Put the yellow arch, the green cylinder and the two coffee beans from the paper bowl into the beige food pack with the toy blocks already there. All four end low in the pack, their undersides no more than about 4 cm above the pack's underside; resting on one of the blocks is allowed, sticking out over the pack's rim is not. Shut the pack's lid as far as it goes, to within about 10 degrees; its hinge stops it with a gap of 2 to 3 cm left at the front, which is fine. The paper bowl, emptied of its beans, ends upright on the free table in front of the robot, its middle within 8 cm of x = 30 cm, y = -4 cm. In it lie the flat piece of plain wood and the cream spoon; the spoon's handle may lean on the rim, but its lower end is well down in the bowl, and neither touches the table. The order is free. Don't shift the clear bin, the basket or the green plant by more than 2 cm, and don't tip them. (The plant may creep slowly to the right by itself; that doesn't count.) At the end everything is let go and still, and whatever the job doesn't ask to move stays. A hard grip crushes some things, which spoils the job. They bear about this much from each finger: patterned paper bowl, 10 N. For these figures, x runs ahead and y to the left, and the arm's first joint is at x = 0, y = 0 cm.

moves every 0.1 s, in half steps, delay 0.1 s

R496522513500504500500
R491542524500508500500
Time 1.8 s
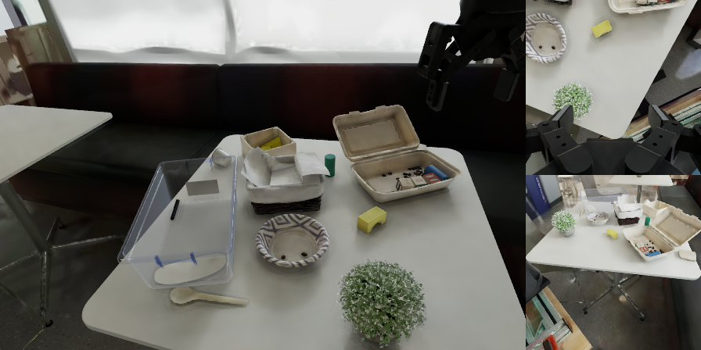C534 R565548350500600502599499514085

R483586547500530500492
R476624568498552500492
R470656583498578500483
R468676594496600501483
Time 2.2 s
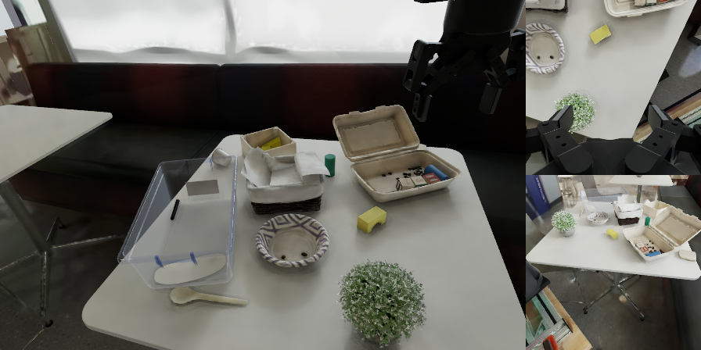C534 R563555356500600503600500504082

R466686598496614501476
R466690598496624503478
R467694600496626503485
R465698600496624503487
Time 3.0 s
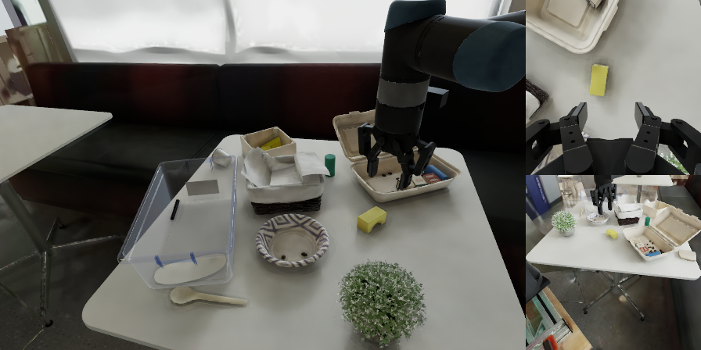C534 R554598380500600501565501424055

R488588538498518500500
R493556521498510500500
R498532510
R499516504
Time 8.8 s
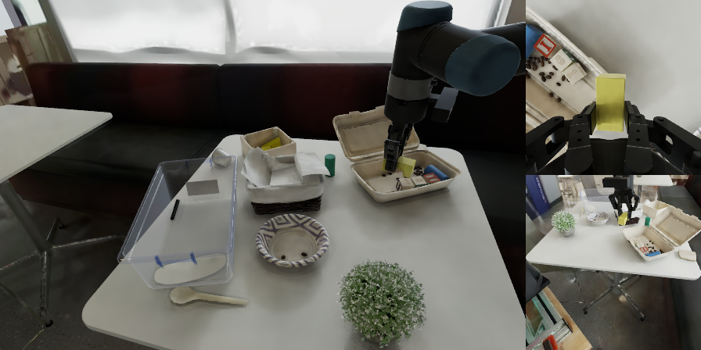C534 R565600401500600509439507421030

R500564609484622504490
R499582611486610504490
R500592591490578503490
R501598571494550503490
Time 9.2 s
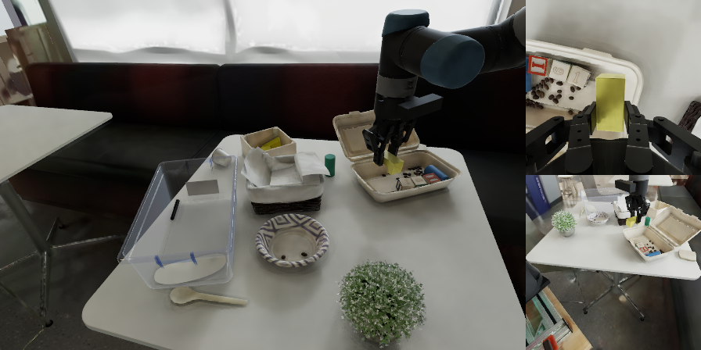C534 R565606414501600502408502461030

R501596546496528501490
R500592528498514500490
R501582518498506500490
R500574510
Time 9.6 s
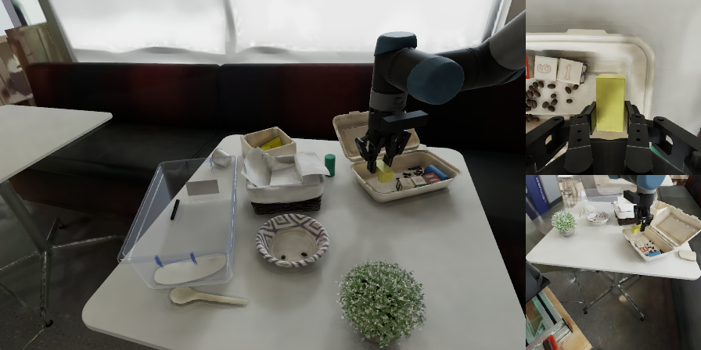C534 R565617420500600500403500476030

R501554506500502500514
R501538504500502500510
R502524502500502500510
R502516502500500500510
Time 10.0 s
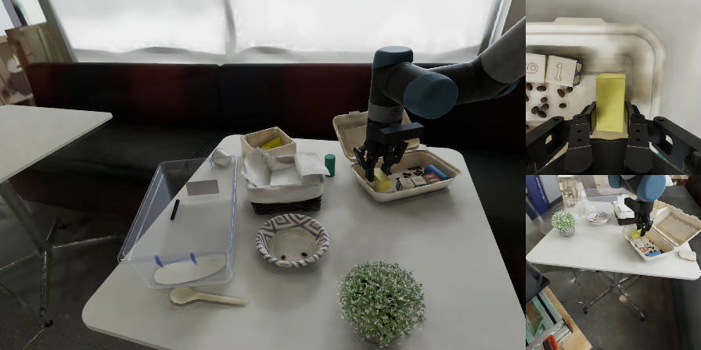C534 R565623421500600500403500477031

R502512500500500500509
R502510500
R502508500
R502504500
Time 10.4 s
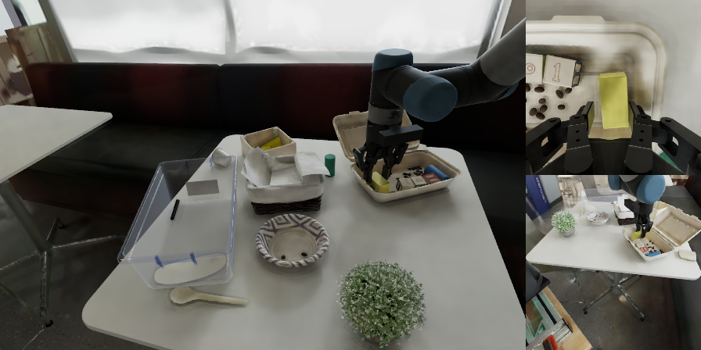C534 R565624421500600500403500477040

hold
hold
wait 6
R498474500
R498448502
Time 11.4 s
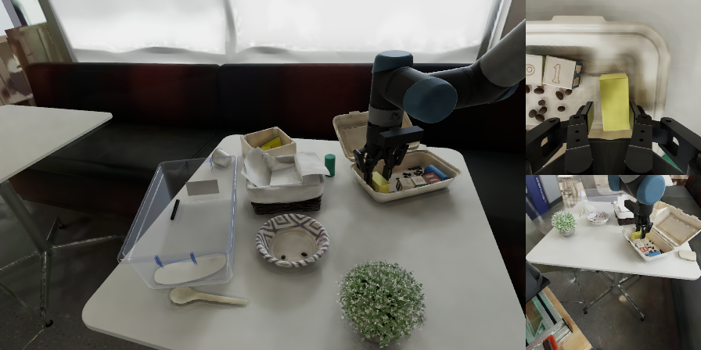C534 R565625421500600500403500477040

R493432505500494498500
R485422510500486498500
R470426517497460492500
R455434525496434488500
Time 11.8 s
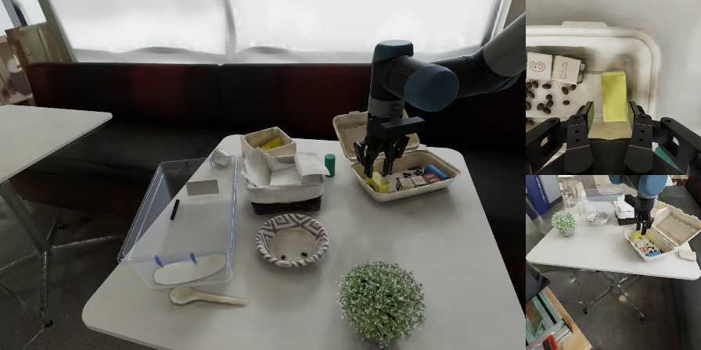C534 R565619421501600499403501475040

R446446529494410485510
R442454531493392481510
R442464531491382479510
R442472531490378477510
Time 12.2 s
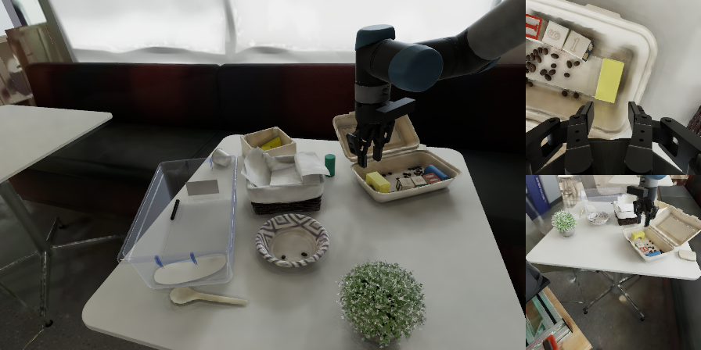C534 R559612424507600498417505444044

R442476531490376477500
R444480531490374475500
R442482531490374475500
R442484531490374475500
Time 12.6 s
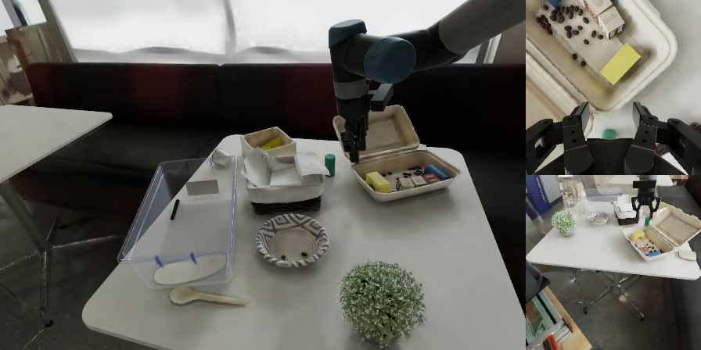C534 R553609428517598501456508411050

R440486531490374475500
R436486534490374475500
R433488537490378477500
R427490537490382477500
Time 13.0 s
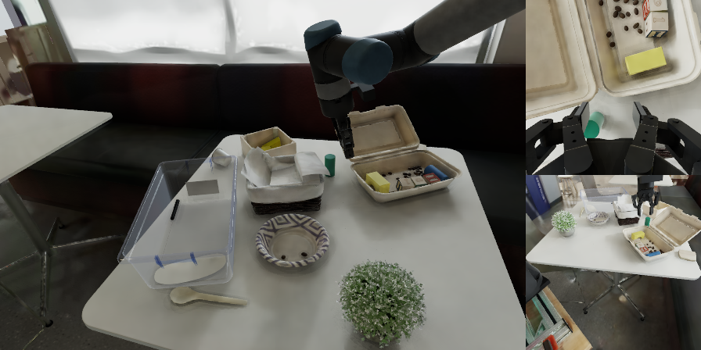C534 R546607431525596508508506401050

R427500537493410483500
R427510537496434488500
R444510529497460492500
R461510520499478496500
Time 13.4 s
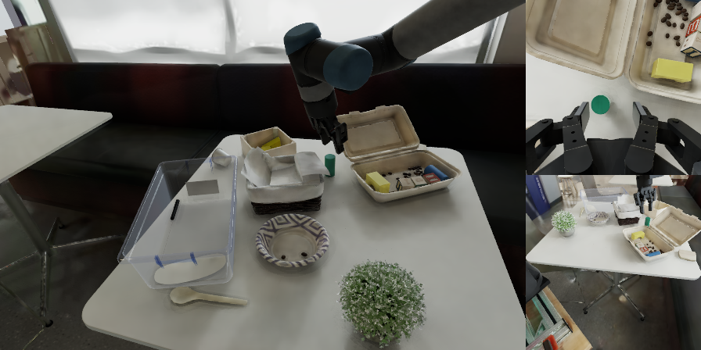C534 R538606435528595516547501412050

R477506512500490498500
R487504506
R492502503
R494502503
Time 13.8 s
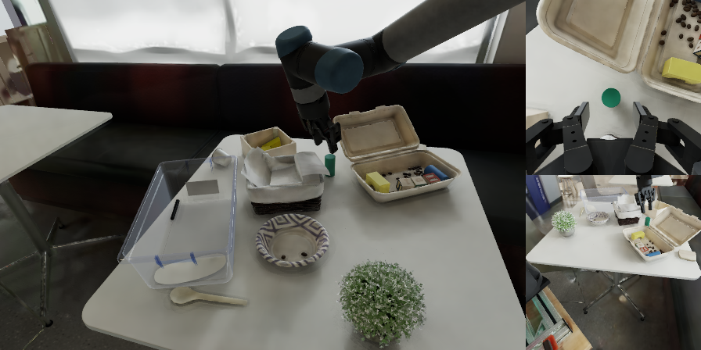C534 R535607437528595517553500415050

R496502501
hold
hold
hold
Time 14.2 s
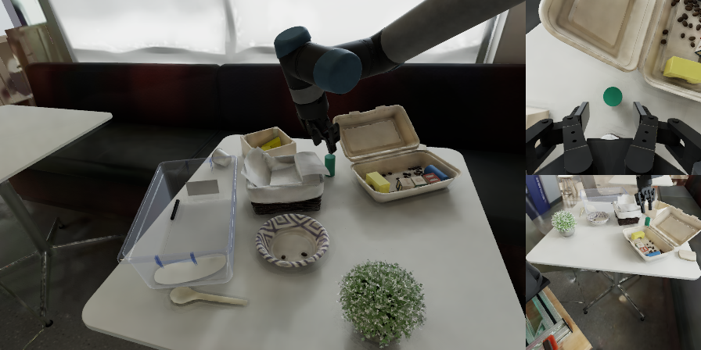C534 R534608437528595517553500415050

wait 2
R509522503
R517544505
R523562507
R528574510
R526574510
R524570511
